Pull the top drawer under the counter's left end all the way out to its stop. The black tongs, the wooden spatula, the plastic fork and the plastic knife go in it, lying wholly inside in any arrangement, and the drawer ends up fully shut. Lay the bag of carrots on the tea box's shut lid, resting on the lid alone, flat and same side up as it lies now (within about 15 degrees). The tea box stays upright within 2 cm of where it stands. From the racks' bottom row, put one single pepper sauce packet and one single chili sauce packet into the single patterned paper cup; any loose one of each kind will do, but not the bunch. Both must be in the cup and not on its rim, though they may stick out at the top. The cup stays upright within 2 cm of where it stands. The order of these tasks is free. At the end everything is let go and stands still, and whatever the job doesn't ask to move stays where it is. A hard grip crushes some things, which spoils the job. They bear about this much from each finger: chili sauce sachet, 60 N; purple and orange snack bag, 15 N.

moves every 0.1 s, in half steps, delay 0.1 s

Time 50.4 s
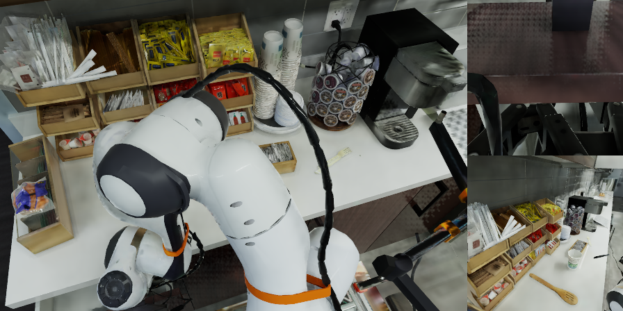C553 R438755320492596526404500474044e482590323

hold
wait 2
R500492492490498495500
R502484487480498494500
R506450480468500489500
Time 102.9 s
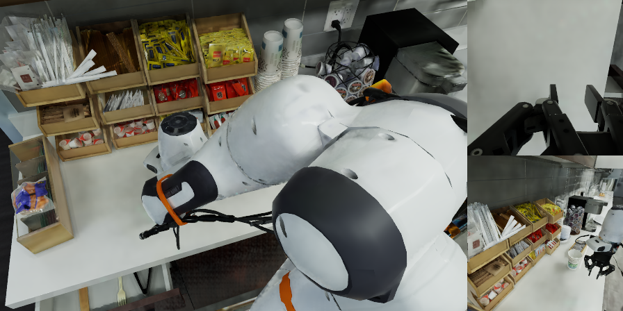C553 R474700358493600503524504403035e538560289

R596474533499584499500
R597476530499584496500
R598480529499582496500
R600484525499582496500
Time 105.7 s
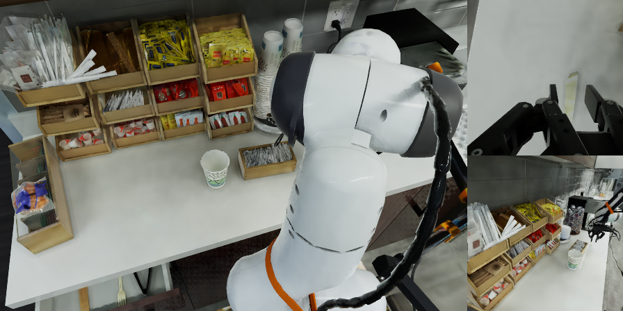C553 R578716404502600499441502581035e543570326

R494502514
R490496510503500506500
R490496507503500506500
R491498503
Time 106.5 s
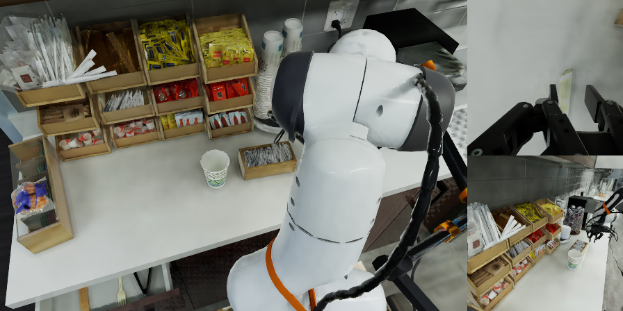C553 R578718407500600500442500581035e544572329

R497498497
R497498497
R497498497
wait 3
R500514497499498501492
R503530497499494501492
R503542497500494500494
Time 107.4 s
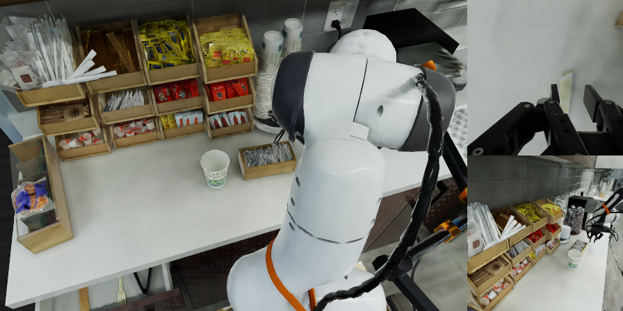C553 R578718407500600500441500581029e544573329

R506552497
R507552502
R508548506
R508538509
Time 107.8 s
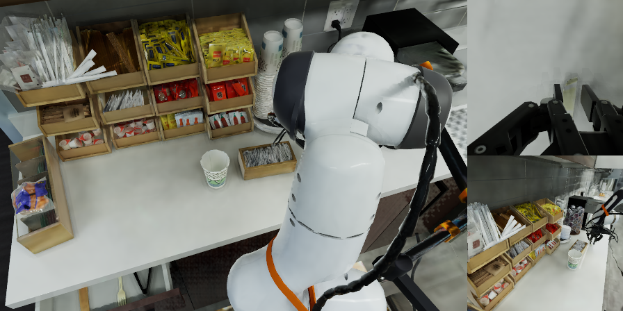C553 R578723405499600499439500580026e544574331

R510526510
R510518510
R509514513
R509514513
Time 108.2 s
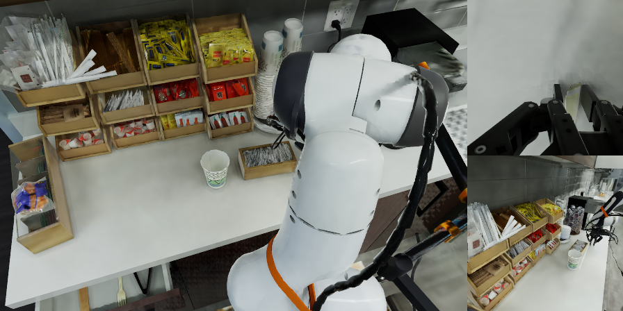C553 R577725405499600499439500579026e545575333

R508514512
R507514510
R507512507
R504508504
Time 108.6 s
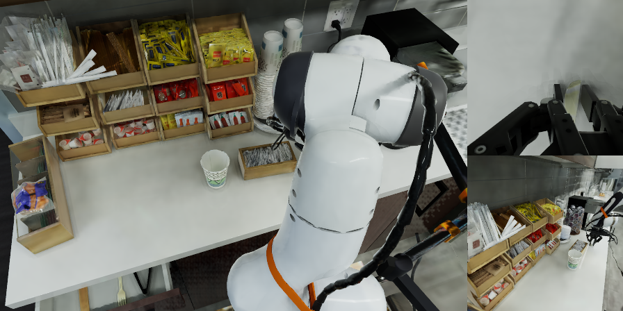C553 R578726406500600500439500579026e545576334

R503502503
hold
hold
hold
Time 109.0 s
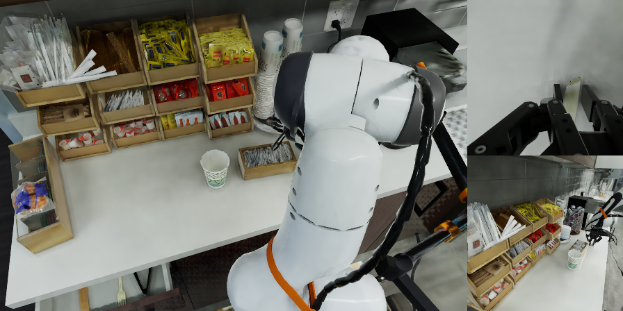C553 R579726407500600500439500579026e545576335

hold
R499502499499500501474
R499502499499500501474
R499502499499500501477
R496502498497500500486
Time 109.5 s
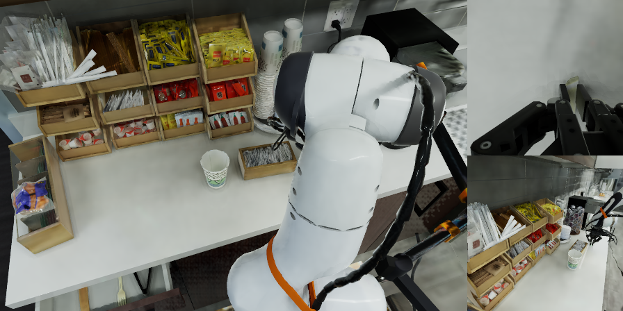C553 R579726407500600500439500579015e545576335

R496502498497500500486
R496502498497500500486
R496502498
R497502497
R497502497
R497502497
R497502497
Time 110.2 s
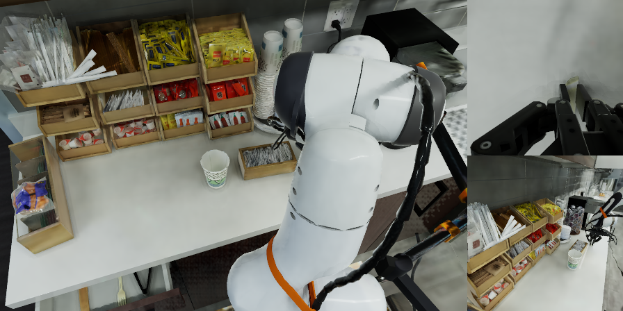C553 R579726407500600500439500579015e545576335

R497502497
R497502497
R497502497
R499502496
R499502496
R499502496
R499502496
R499502496
R499502496
R499502496
R499502496
R499502496
R497474494
R497444491
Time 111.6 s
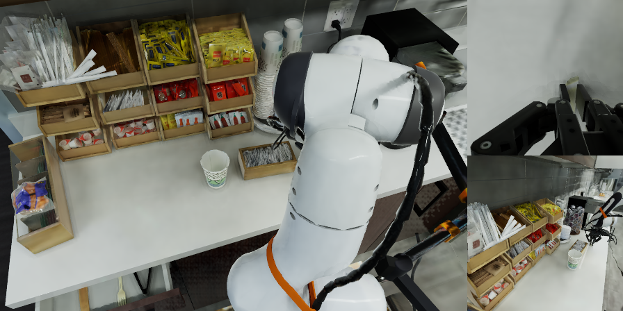C553 R579726407500600499439500579014e545576334

R476406465
R458368440
R426344424506498497490
R399332409507496496490
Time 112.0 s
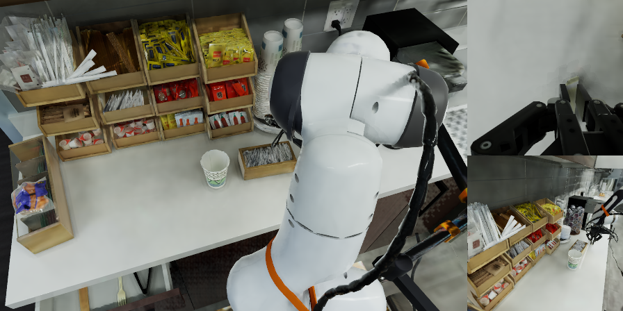C553 R575719404501600496439503579014e543572328

R373336402509492497490
R362344402509490497490
R350364407510484499490
R346382411510480499490
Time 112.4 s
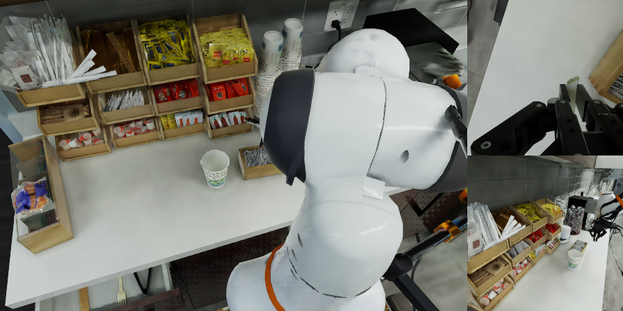C553 R557700394503600496435505576014e538563305

R337410416511472500490
R336434421510468502490
R333454426510462505490
R330466429508462506490
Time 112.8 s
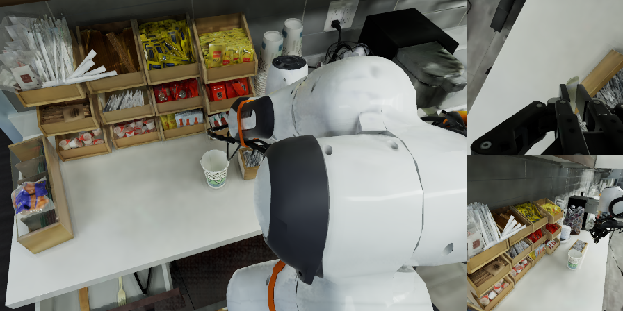C553 R532689384504600497424504565014e536560285

R330476429507460510490
R330482426502460511490
R334488419500458511490
R339492415495456513490
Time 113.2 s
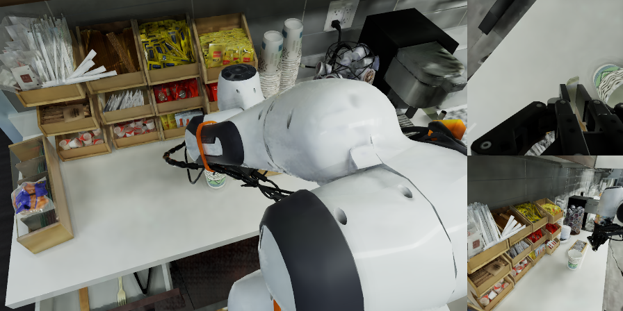C553 R505687374502600498412502548014e536561278

R345498407492454512490
R349504403488452511490
R354512399484452512490
R355518397480452511490
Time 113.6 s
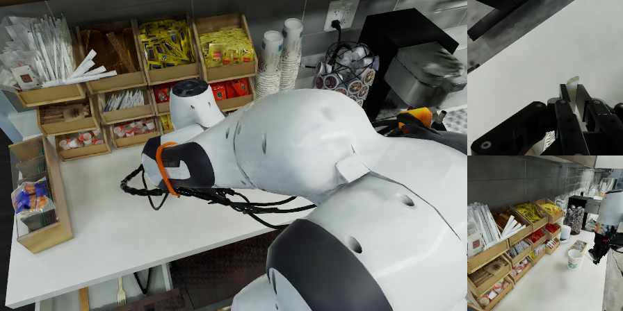C553 R481689359499600493404501526014e536561278

R355522397477452511490
R355524397474452510490
R362528388470456509490
R368530379464458506490
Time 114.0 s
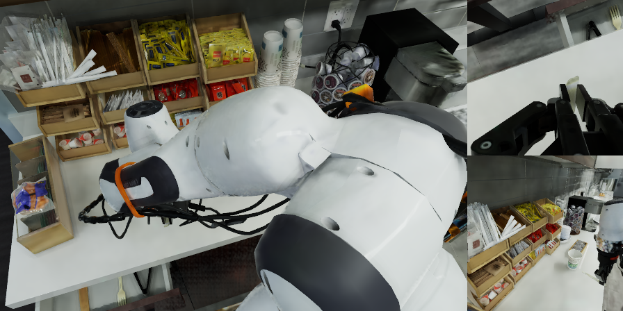C553 R461693341500598481400501503014e531560285

R383532368460462501490
R393534359456466500490
R408536351453472497490
R418536344452476495490
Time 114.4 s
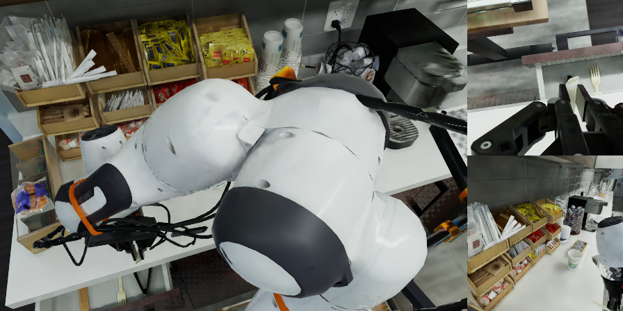C553 R446699319508593463401502483014e520562294

R425544352451480494490
R426550359449482493490
R431566423459488497490
R431580482469494499490
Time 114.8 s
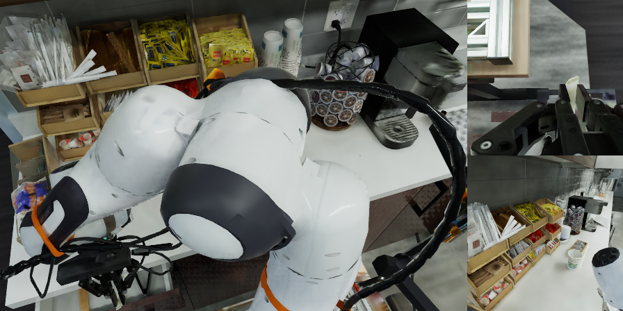C553 R438707295520581445404504472014e506568304

R439586532481498504490
R447588560493500507490
R456582571505500512490
R462576568515500513490
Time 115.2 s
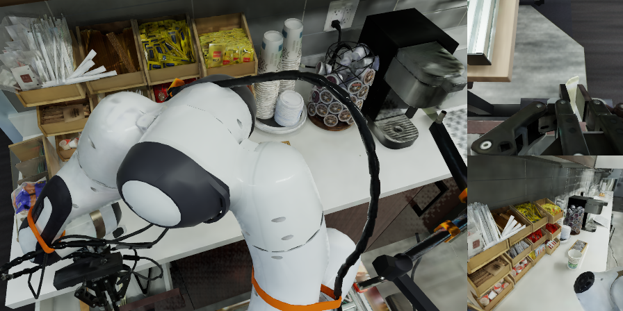C553 R432720294523575438405504470014e492578315

R468564563526498517490
R470556558533498518490
R473552556545498521490
R478550553552500520490
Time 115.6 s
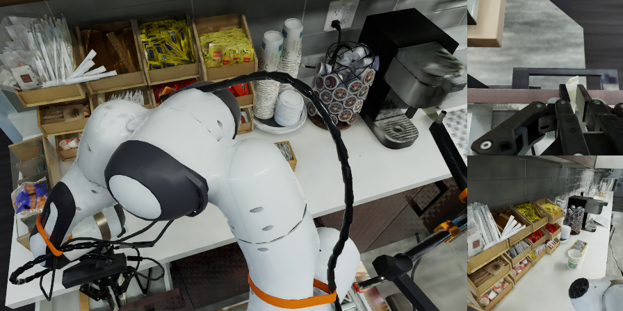C553 R428732301519582445405502470014e487583318

R487546545557500520490
R493542539560500521490
R496538534560500521490
R499538531559500522490
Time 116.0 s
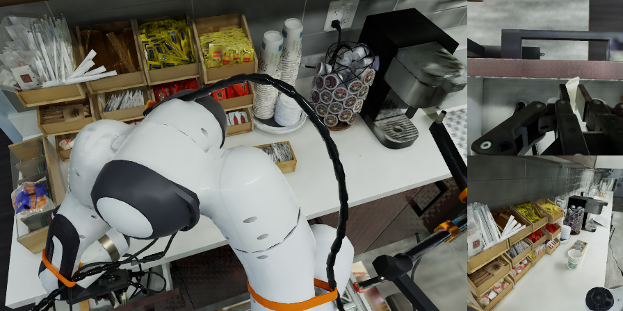C553 R425741306512594468405502469015e483584312

R503542527559500522490
R499542531559500525490
R492542535554502523490
R486544538550500524490
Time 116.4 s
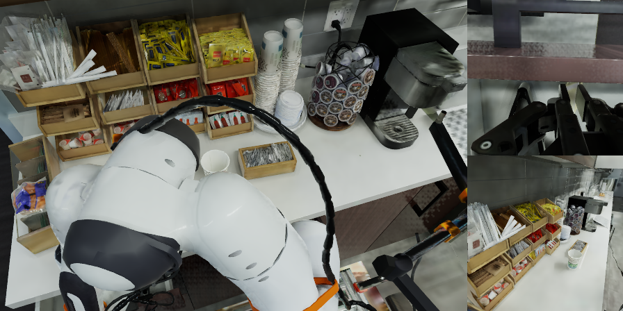C553 R426749308505600493405503469014e477586301

R480544540543500520490
R479544545538500520490
R480526538526500517490
R476510530515502513490
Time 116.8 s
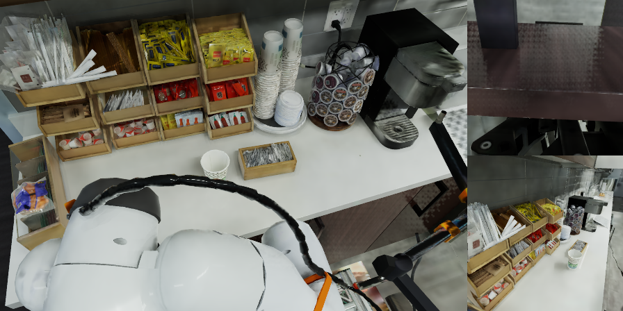C553 R426759312498598518405504469014e468595280

R475494523507502510514
R475484520503502509514
R477478516501504510514
R481478512500502508506
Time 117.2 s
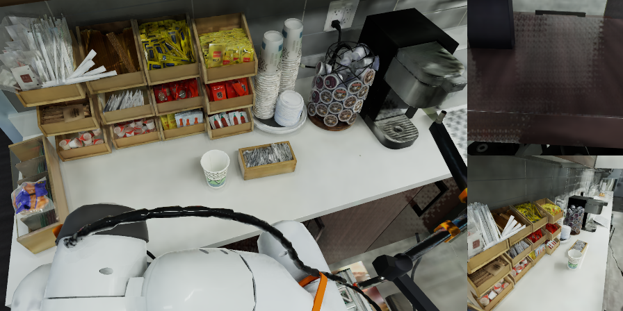C553 R425762314496597523405503469025e465600275

R487482507500502506500
R494486503
R497488500
R499490499
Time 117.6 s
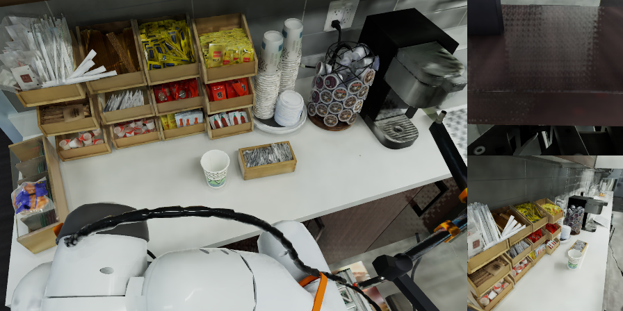C553 R423760315493597523405501470028e465600275

R501492499
R507496499
R510498499
R510500499
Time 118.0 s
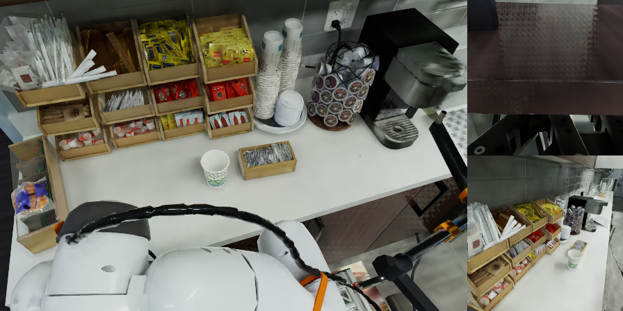C553 R422759315492597523405500470028e466599276

R507500499
R504500499
hold
hold
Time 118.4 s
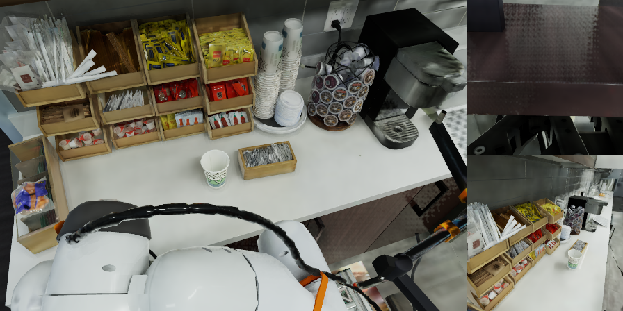C553 R423759315493597523405500470028e466598276

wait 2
R503484492492500497500
R505470485485500495500
R508438476473500492500
R509410472466500490500
R508384473466498490500
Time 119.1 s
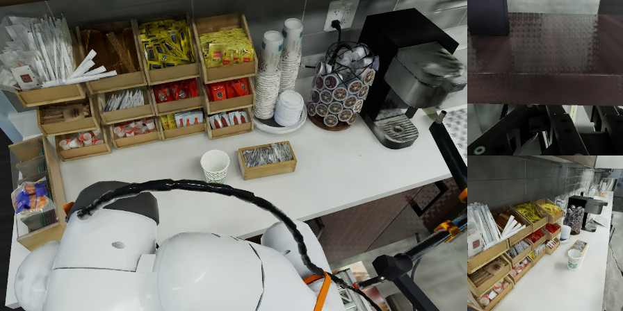C553 R424756313496599516404501470028e469593282

R508368479472498493500
R511374482482498495500
R513388482489498497500
R516430482494498497500
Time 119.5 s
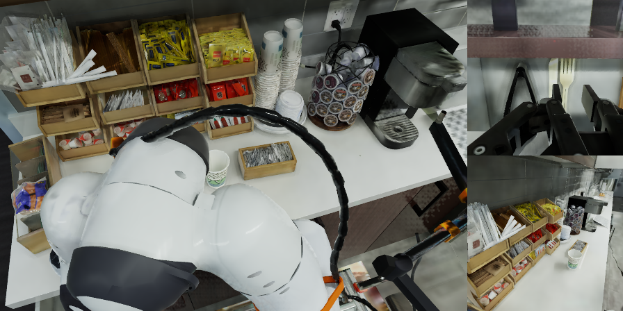C553 R424739311499600502404500471028e482579294

R513464485
R512492492
R509506497
R506510500
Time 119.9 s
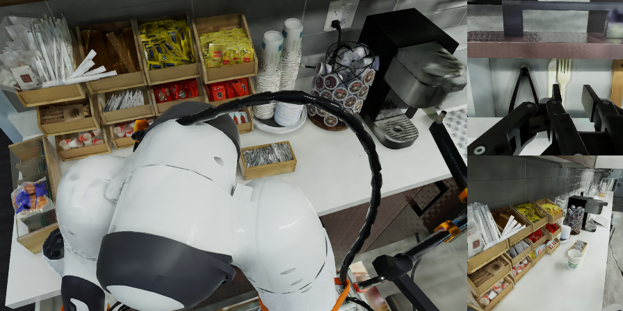C553 R425731309500600499405499470028e490573294

R501508501
R499508501
R497506503
R497506500
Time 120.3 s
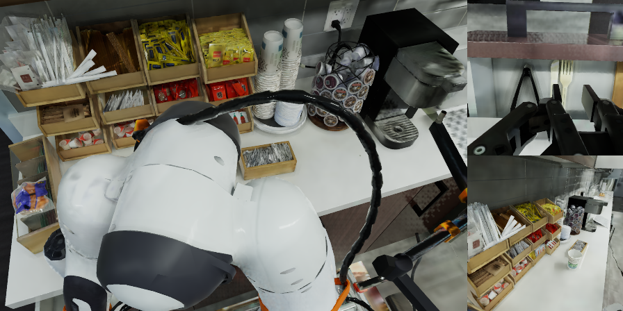C553 R426731309500600500405500469028e490573294

R497506500
R496506498
R494504500
R493502501
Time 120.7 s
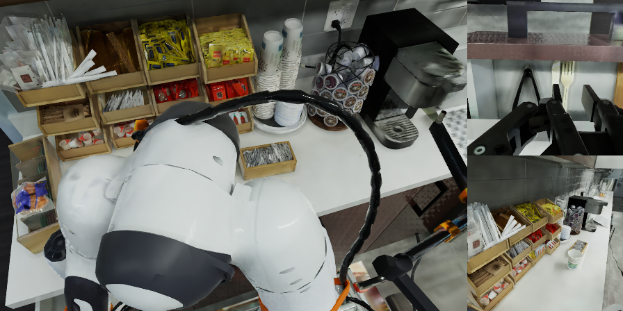C553 R426732309501600500405501470028e490574294

R493502501
R493500501
R494500503
hold
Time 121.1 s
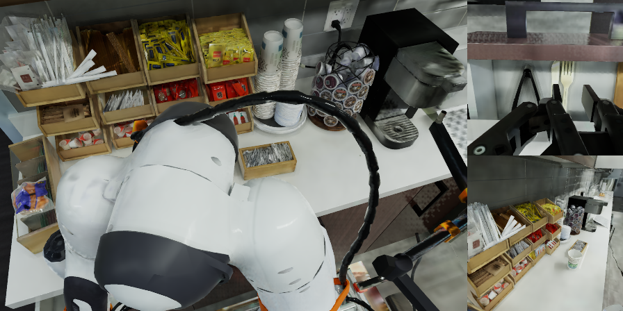C553 R426732309501600500405501470028e490574294

hold
hold
hold
hold
R507484475500498500472
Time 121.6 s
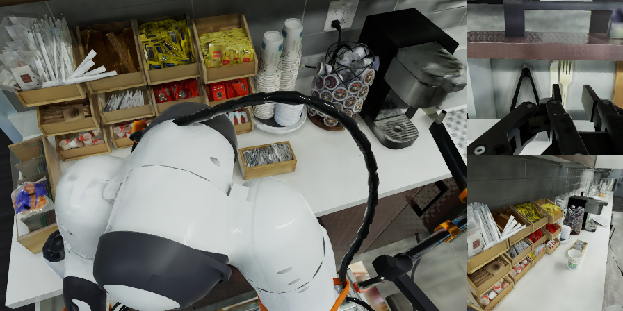C553 R425732309501600500405501470028e489574294

R514468451501498501472
R522472397506500503475
R532478353508500503485
R538510339513500505495
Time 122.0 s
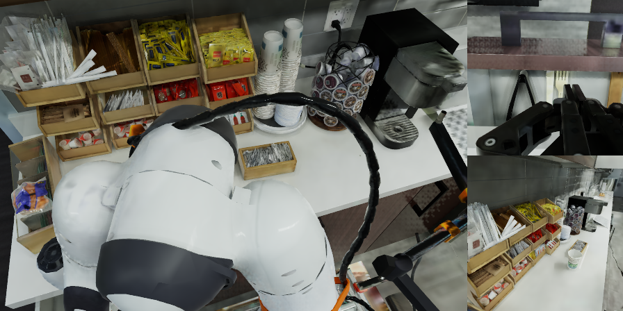C553 R425731302500600502405501470003e490574291

R537538343512500508500
R527576391512500508500
R515606434511502506500
R504624472513502505500
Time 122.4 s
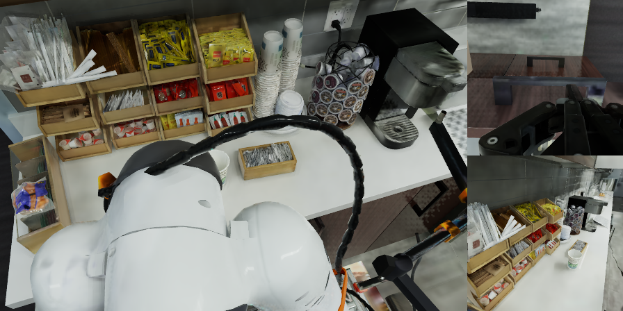C553 R429736279498600507405501469000e488575278

R492632491513502505500
R480606513513500505500
R472576529511500506500
R470542539510500507500
